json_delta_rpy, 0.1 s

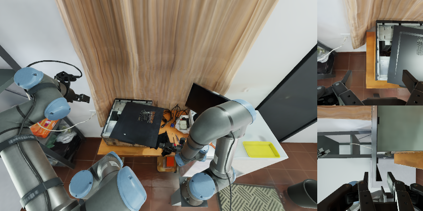R 267 -101 182, 24 97 0, 0 0 -100, 36. L 373 375 532, 46 0 -89, 1 -100 0, 88. Camera -108 -61 1075, 65 -2 -76, 1 -100 3

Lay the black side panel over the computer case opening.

{"right": {"position": {"x": 2.4, "y": 12.2, "z": 0.5}}}
